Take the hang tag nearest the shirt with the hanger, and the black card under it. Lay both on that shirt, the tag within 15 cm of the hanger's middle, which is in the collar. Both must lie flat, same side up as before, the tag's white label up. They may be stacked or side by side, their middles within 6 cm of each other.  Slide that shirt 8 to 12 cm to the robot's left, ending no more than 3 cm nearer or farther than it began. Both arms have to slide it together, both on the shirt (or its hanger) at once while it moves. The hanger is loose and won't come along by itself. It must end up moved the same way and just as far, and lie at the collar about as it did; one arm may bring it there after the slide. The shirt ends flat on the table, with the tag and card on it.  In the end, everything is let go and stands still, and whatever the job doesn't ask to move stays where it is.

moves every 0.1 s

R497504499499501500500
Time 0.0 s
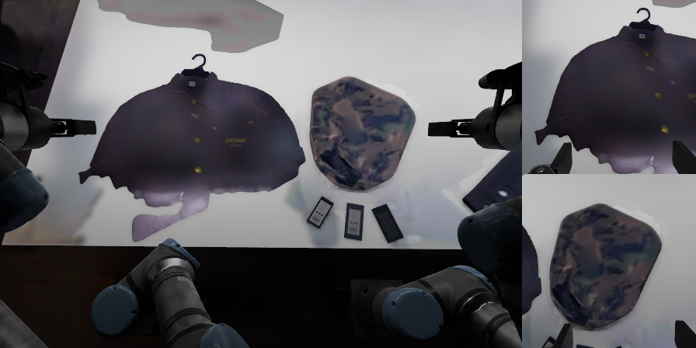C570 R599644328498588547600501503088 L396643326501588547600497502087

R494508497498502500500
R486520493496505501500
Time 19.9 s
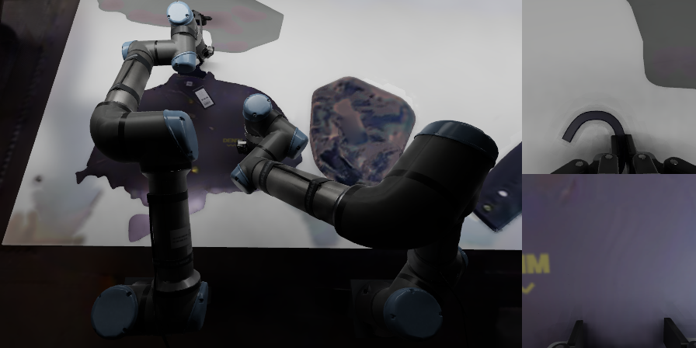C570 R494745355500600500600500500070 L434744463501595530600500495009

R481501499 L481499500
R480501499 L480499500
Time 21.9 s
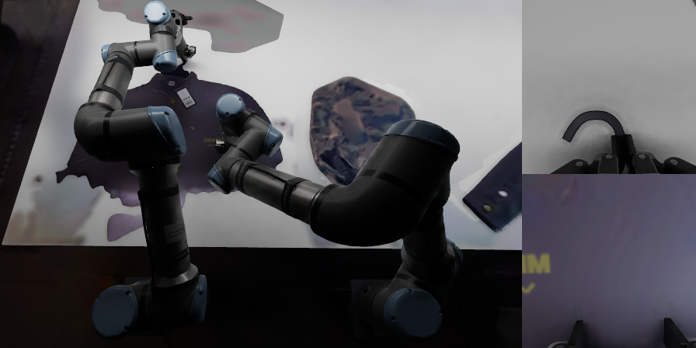C570 R476745355499600500600501500070 L417744463501595530600500495009

R493501499 L493499500
R495501499 L494499500
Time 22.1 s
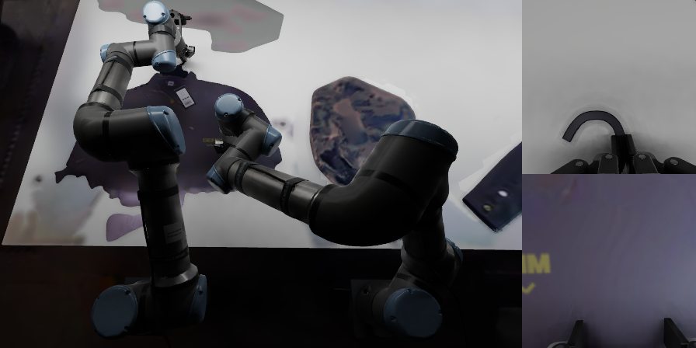C570 R475745355499600500600501500070 L416744463501595530600500495009

R495501499 L495499500
R496501499 L495499500
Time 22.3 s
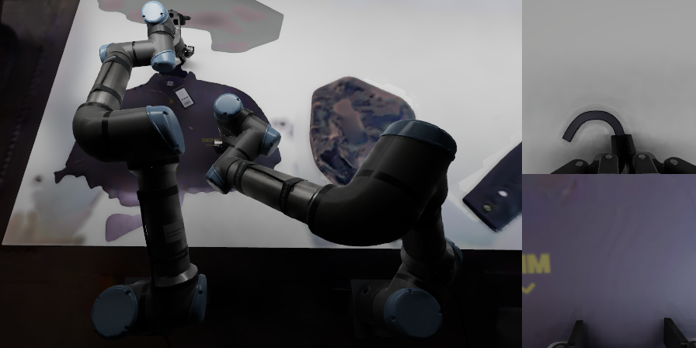C570 R475745355499600500600501500070 L415744463501595530600500495009

R496501499 L496499500
R496501499 L497500499
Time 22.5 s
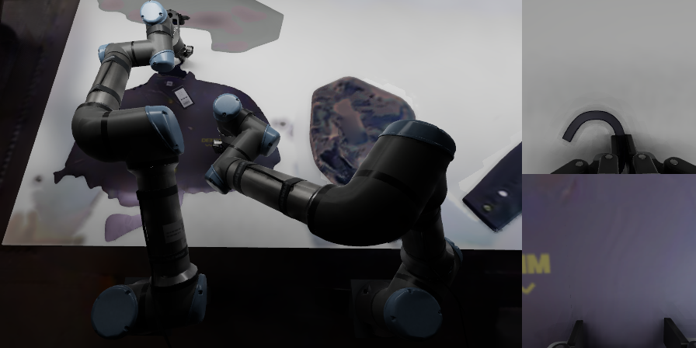C570 R474745355499600500600501500070 L414744463501595530600500495009

R496501499 L497500499
R496501499 L498500499
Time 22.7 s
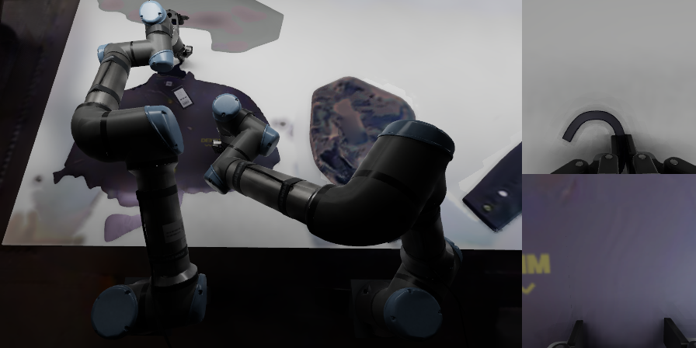C570 R474745355499600500600501500070 L413744463501595530600500495009

R496501499 L498501500
R495501499 L498500500
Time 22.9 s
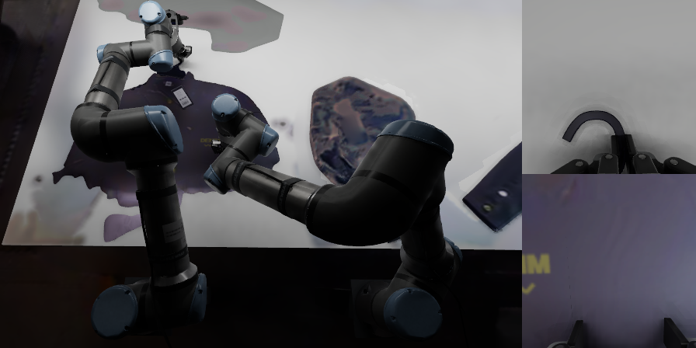C570 R473745355499600500600501500070 L413744463501595530600500495009

R496501499
R496501499 L499501500
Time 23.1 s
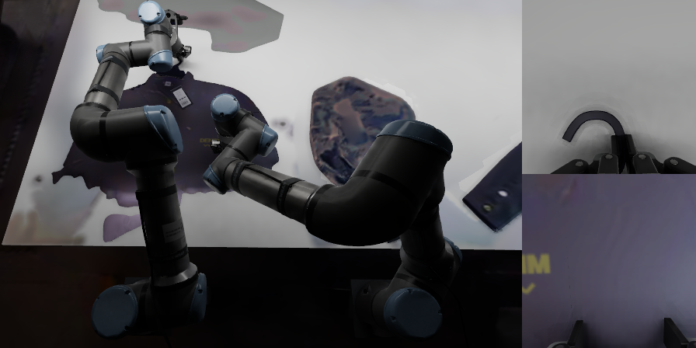C570 R473745355499600500600501500070 L413744463501595530600500495009

R497501499 L499501500
R496501499 L499501500
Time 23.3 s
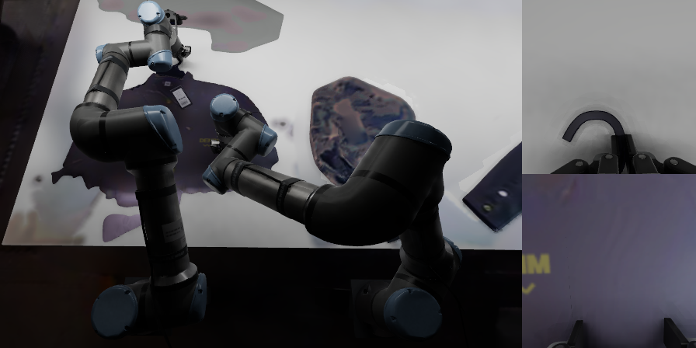C570 R472745355499600500600501500070 L412744463501595530600500495009

R497501499 L499501500
R498501499
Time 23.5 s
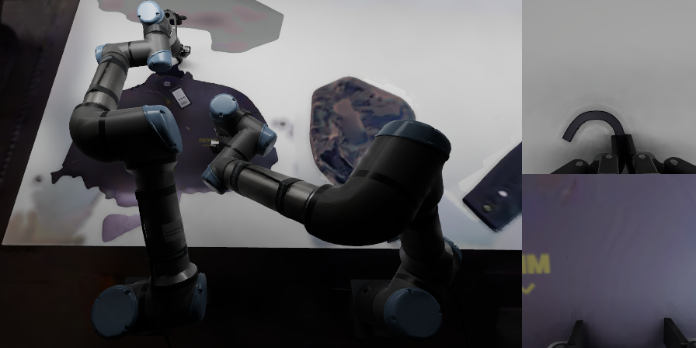C570 R472745355499600500600501500070 L412744463501595530600500495009

hold
hold
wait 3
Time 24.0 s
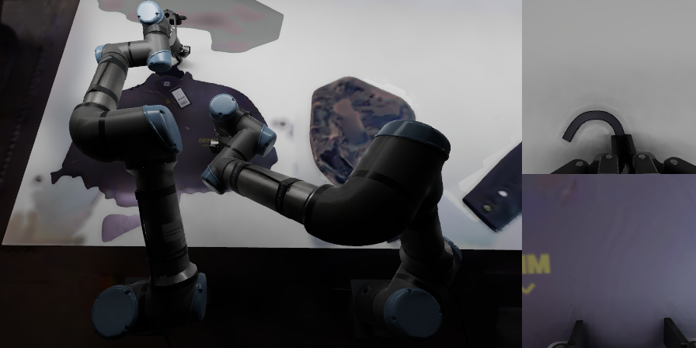C570 R472745355499600500600501500070 L412744463501595531600500495009

R499497499 L501495500500500500525
R499494499 L501490500500500500525
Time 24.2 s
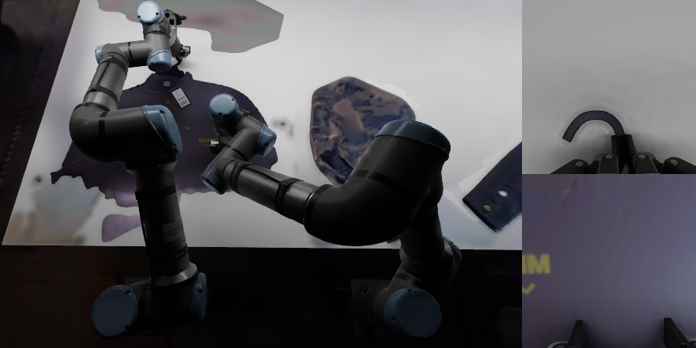C570 R472745355500600500600500500070 L412744463501595530600500495009

R500483499 L501475498500500500525
R500473499 L500460496500500500525
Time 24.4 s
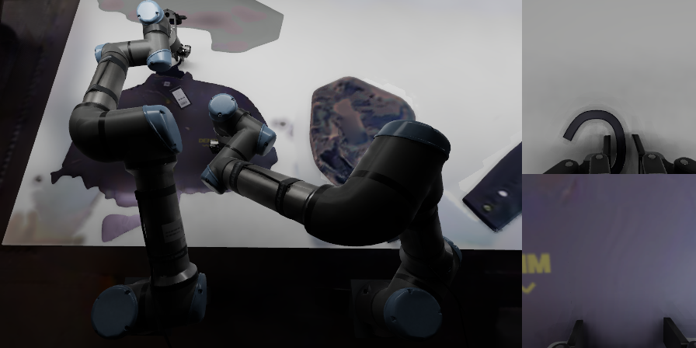C570 R472744355500600500600500500070 L412742463501595530600500495028

R504458498 L496446484501500500512
R507445497 L493438472
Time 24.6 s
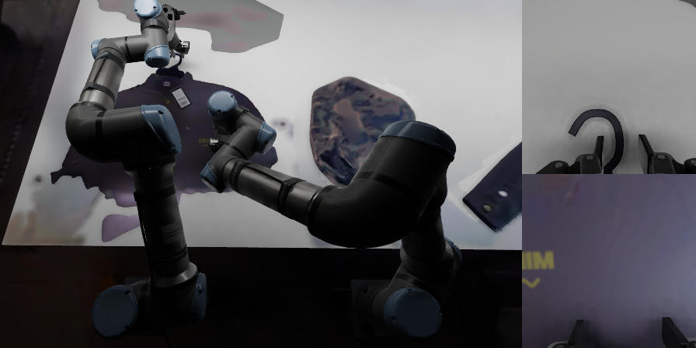C570 R472740354500600500600500500070 L412736462501595531600500495034

R517437492 L487438451
R526433488 L481441434
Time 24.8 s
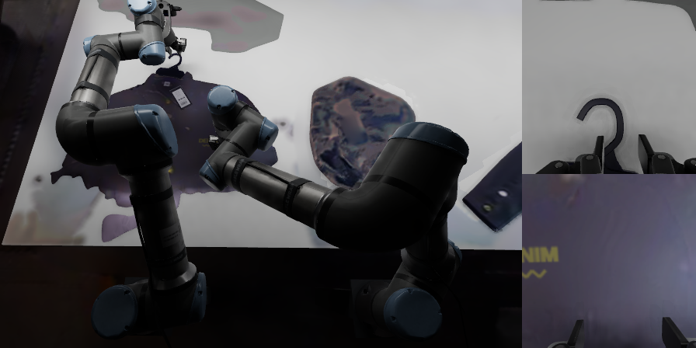C570 R474733354500600500600500500070 L411729457501595531600500495034

R532437486 L479447425
R536443484 L479452421
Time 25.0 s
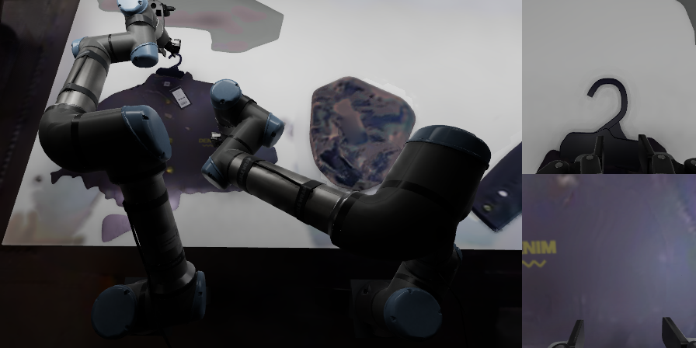C570 R477725352500600500600500500070 L408722448501595531600500495034

R534453485 L481460428
R530460486 L483466436
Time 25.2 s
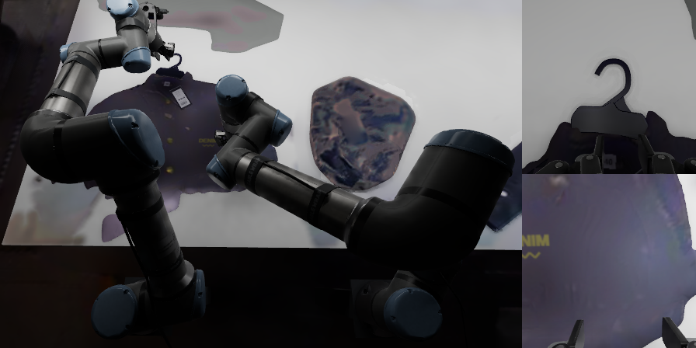C570 R481719350500600500600500500070 L405717439501595531600500495034

R524470489 L487475451
R518477492 L490481464
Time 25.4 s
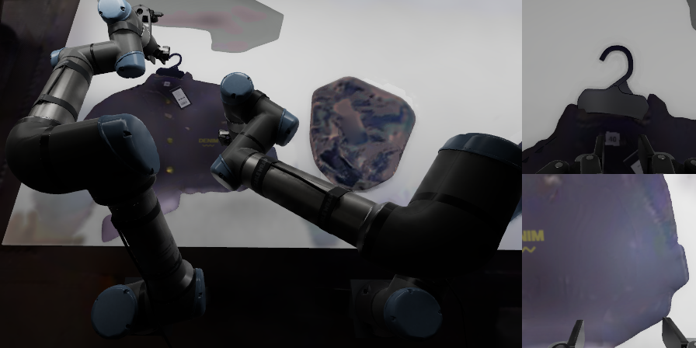C570 R484716348500600500600500500070 L404714433501595531600500495034

R512485495 L493487477
R507490497 L496492487
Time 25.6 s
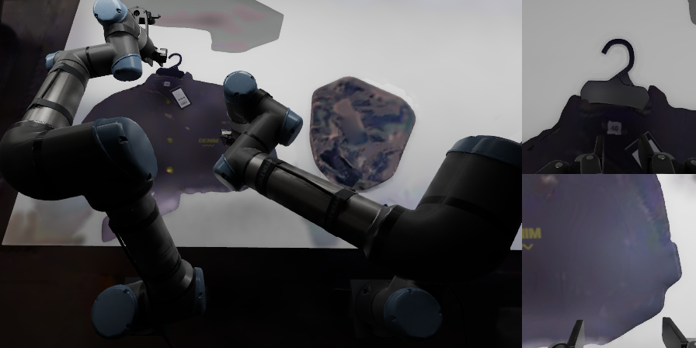C570 R486714347500600500600500500070 L403712429501595531600500495034

R504494499 L497495493
R502496500 L498497497
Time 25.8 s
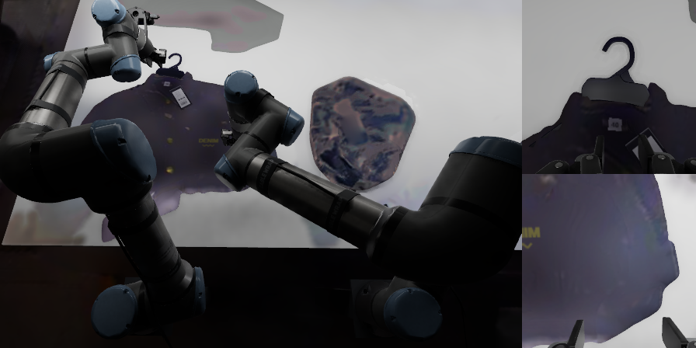C570 R486713347500600500600500500070 L402712428501595531600500495034

R501497500 L498498499
L499498499
